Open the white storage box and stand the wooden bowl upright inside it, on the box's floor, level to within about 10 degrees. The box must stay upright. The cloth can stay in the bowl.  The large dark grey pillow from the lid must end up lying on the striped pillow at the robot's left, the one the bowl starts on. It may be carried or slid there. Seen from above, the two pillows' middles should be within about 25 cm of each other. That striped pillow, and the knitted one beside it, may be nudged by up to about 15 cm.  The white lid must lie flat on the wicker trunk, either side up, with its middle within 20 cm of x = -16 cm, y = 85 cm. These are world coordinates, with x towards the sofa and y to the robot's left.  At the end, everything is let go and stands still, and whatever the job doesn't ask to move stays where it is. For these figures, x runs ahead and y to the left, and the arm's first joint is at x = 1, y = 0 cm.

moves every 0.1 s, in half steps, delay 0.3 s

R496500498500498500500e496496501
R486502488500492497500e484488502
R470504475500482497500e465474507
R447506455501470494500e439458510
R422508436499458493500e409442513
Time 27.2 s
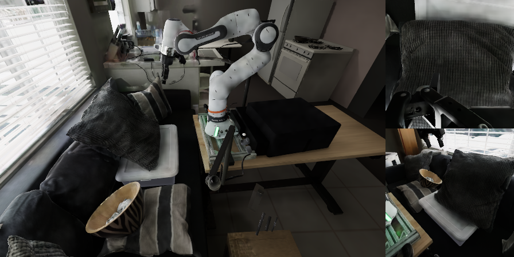C536 R454608523473596506518511402087e589538501

R401514415500448490500e379428514
R383526396499440488500e348422510
R372542374497432487500e321422505
R364560352496424485500e298428495
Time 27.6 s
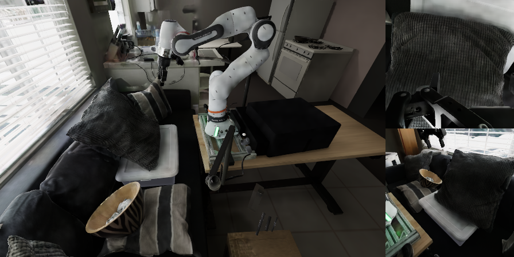C536 R449610517474597503531511406087e583534502

R361578332496418485500e280442484
R365598311493416485500e265460473
R376620292490414487500e260480459
R392638277487414487500e260504446
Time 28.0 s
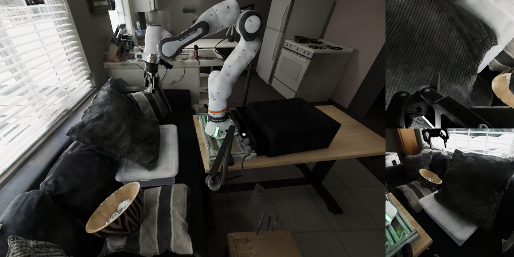C536 R434616498480598494561508421087e563525503

R420604339490438490500e322512457
R435614332488440491500e328530449
R451624320482438494500e334546440
R469646291478432494500e331564426
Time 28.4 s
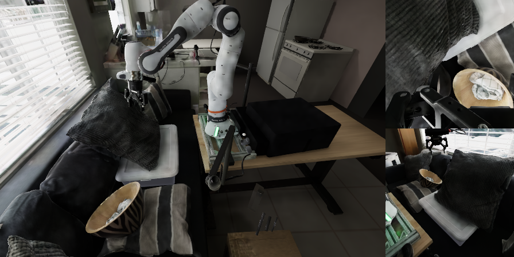C536 R420633468491598485588500453087e534521498

R490666277477430493500e331582416
R491626339484450495500e373568434
R501628349482456494500e384576433
R510622357481458495500e398582435
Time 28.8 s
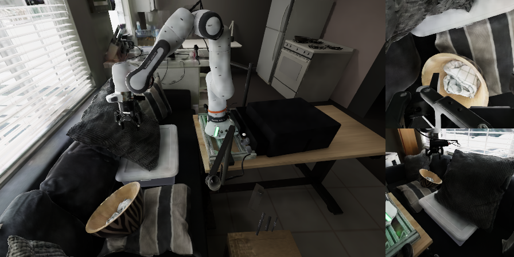C536 R417654438504597475599493488087e510527489

R526626351478456497500e406588431
R535626353478460497500e416590431
R536616373480466498500e430586436
R526592401484474500500e445572449
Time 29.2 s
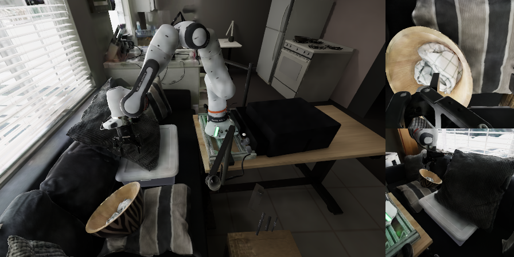C536 R422672419514595471599488508087e495536480

R510560434488484501500e463552466
R494528459491492502500e479530483
R484506477494496502500
R483494485494498502500
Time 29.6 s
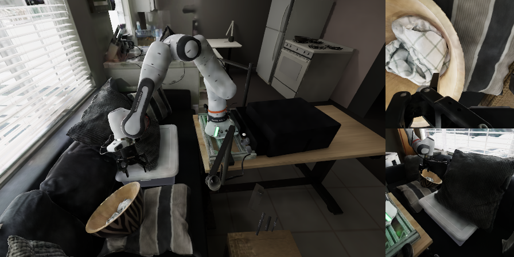C536 R431691401522592467595487527087e485547471

R486490488494498502500
R490492490
R491494492
R495496494
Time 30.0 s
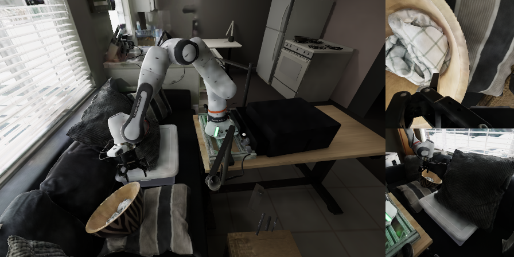C536 R430692399522591466595487528087e483550470

R496498495
hold
hold
hold
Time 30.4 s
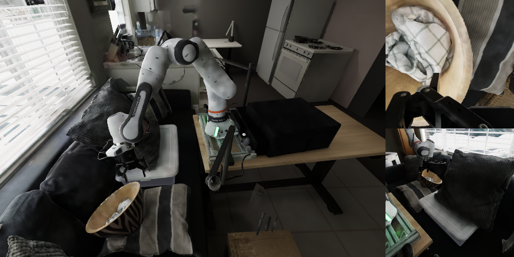C536 R429691398522591464595489529087e483550469

hold
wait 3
R505520494500500500469
R510540487500500500469
R514556479501500502472
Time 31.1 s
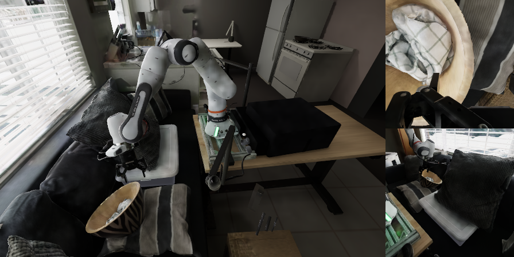C536 R429692398522591464595488529087e483551469

R512564476501500502483
R506560475501500504493
R500542480
R496534482502502506500
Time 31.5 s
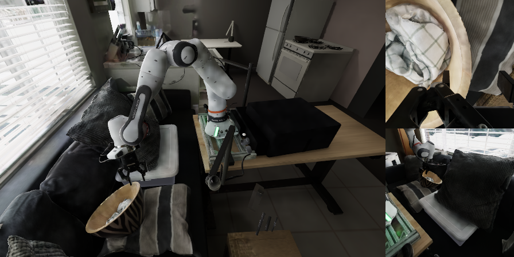C536 R431697397524590465595486530056e481553468

R496526482502502506500
R496524482502502506500
R498524484502502506500
R497524487502502506500
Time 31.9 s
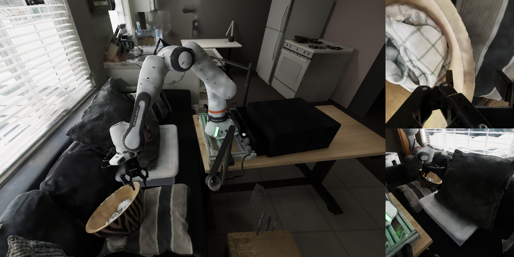C536 R432703395525590465594486530057e479558466

R497524487502502506500
R497524487502502506500
R496518488501502507500
R495514491501502507500
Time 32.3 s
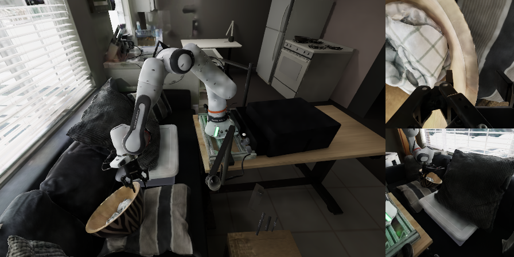C536 R433705394525590465594486530057e478560465

R494508492501502507500
R495506494502502506500
R495504494502502506500
R498504494
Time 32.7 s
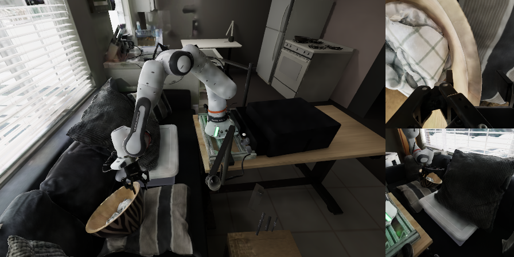C536 R433707393525590465594486530057e478561464

R499504498
R498502501
R498502504
R499500506
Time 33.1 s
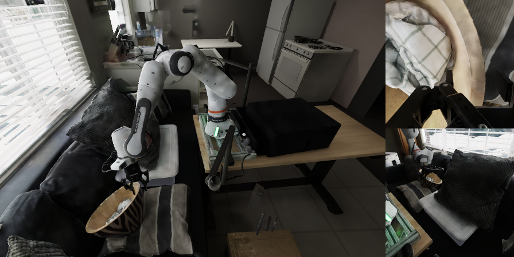C536 R433707392522591465595488530057e478561464

R499500506
hold
hold
hold
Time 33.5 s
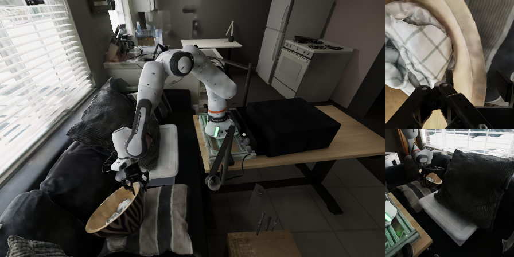C536 R432708392522591465595489530057e478562463

hold
hold
hold
R501498502500500500460
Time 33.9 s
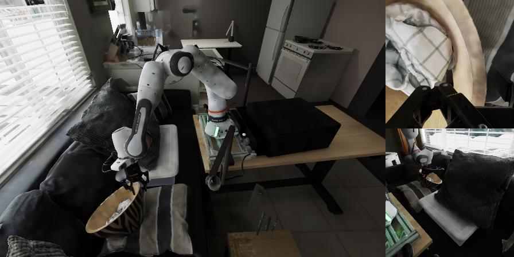C536 R432708392522591465595488529057e478562463

R501498502500500500460
R501498502500500500460
R501498502500500500460
R501498502500500500467
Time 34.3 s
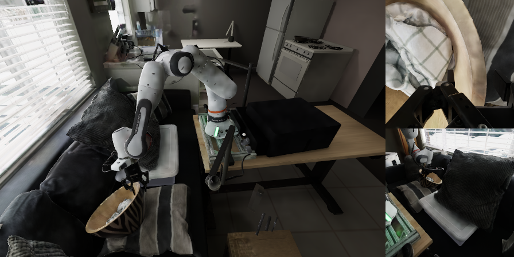C536 R432708392522591465595488529048e478562463

R501498502500500500477
R503498500499500498484
R503498500499500498484
R503498500499500498484
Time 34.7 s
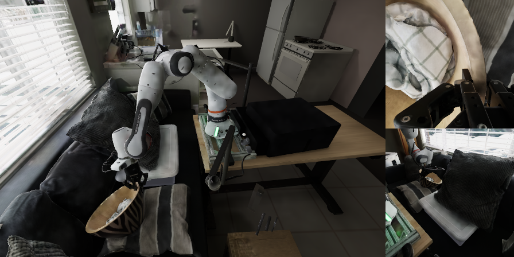C536 R432708392521591465595489529016e478561463

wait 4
R507472502
R508446504
R510408515
R514378527
R510348538
R506330546
R500362536
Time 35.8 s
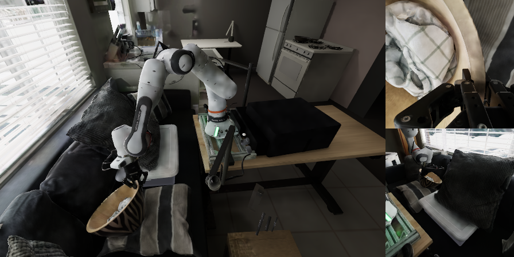C536 R433703393522591465595488528015e481557465

R498404524
R500444513
R498470504
R494480499
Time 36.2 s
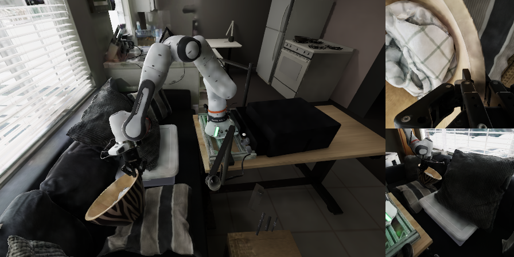C536 R433685398523591464595487528015e487546470

R489478496
R485476494
R488478494
R491484495
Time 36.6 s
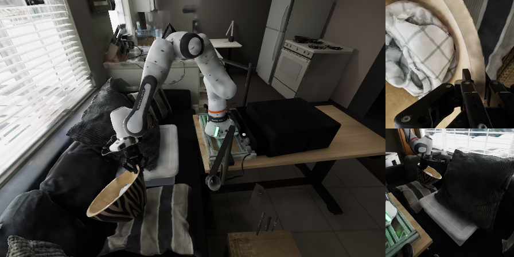C536 R435684400523591465595486528015e489544472

R495492497
hold
R500504500
R500506500
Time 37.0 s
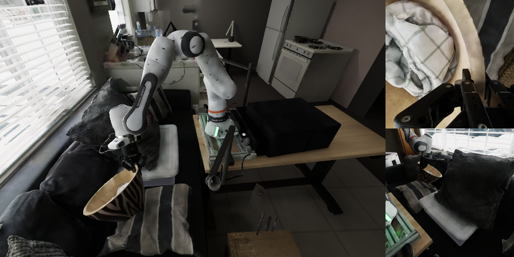C536 R433681399522591465595489529015e490542472

R499506498
R499506498
R499506498
R499506498
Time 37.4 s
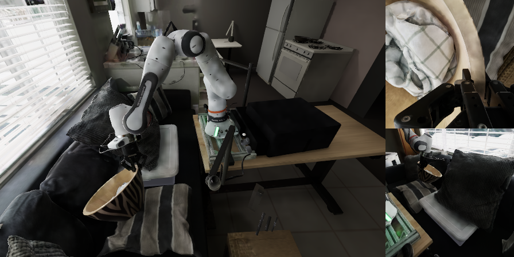C536 R434681399522591465595488529015e490542472

R499506498
R498506497
R498504497
R496502498
R495500497
R496500498
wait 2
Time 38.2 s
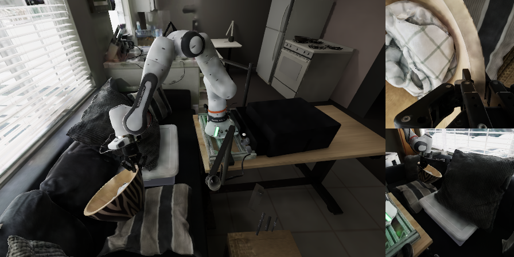C536 R434681399522591465595488529015e490543472

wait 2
R513474510497498502490
R523448520494498505490
R543410535489496509490
R562376550483494511490
R578350564480494513490
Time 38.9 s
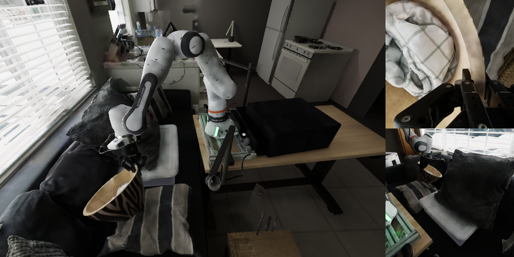C536 R433681399522591465595488529015e491542473

R568380558484496512490
R573378565486494511490
R579380568486496511490
R585370573483496511490
